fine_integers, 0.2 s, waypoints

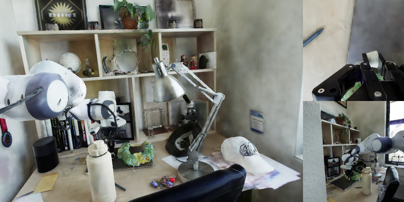R 735 206 75, -3 1 -100, 76 65 -2, 20. Camera 63 -385 523, 88 44 -19, 43 -90 -6
73540,20607,7535,-13040,-28275,106,1976

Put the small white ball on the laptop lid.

73980,19835,5567,-13421,-28415,-15,23
